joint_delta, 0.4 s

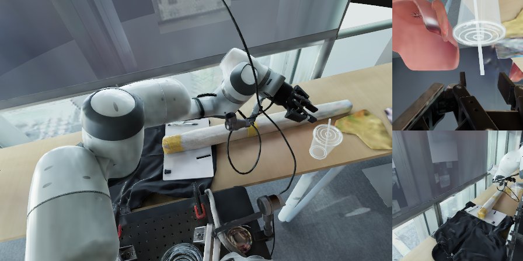R joints 14 87 -69 -83 18 130 89, 487 -546 211, -46 -73 -51, 86 -51 -4, 45. Camera 44 -160 829, 61 0 -79, -16 -98 -12

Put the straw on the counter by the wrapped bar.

R413512534576451498513501
